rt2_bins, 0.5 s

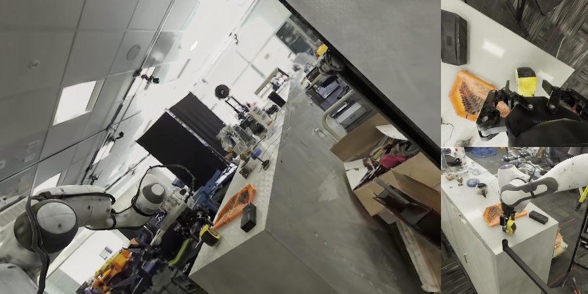R 476 415 60, -1 -2 -100, -80 61 0, 87. Camera 228 -517 317, 55 83 -7, 52 -41 -75

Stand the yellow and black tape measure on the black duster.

0 128 128 127 128 127 128 128
